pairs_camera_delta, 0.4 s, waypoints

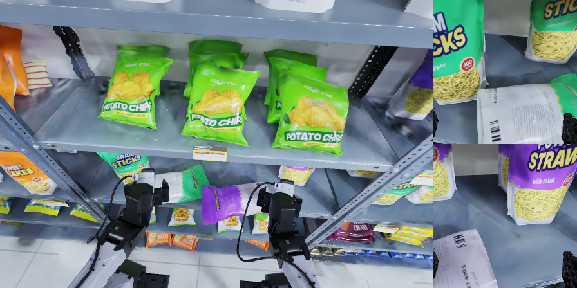R 227 177 746, 27 -36 89, 96 18 -22, 94. L -240 140 744, -13 -41 90, 99 -1 14, 94. Camera 865, 3 -66 -75

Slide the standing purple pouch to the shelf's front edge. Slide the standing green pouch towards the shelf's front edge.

R: position x=+16 y=-52 z=+40 rotation rx=+11.9 ry=+17.2 rz=+13.1 | L: position x=-3 y=-44 z=+39 rotation rx=+14.1 ry=-14.8 rz=-14.4
